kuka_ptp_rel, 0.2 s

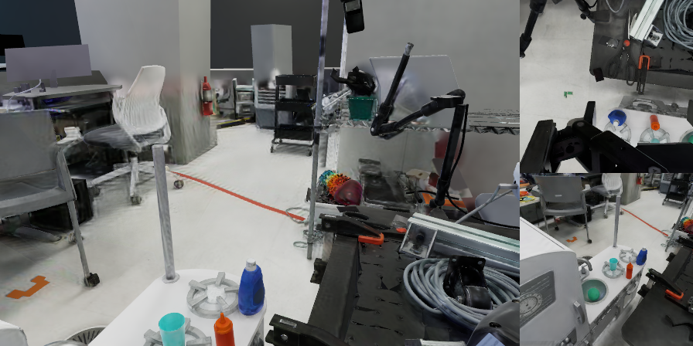R joints -6 -26 -5 -145 -17 109 -12, 342 -125 588, -20 -21 -96, -18 97 -17, 88. Camera 260 412 563, 36 -87 -34, -92 -39 0

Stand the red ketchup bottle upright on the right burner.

PTP_REL {A1 0.68, A2 7.98, A3 0.09, A4 -0.11, A5 1.84, A6 8.45, A7 2.93}
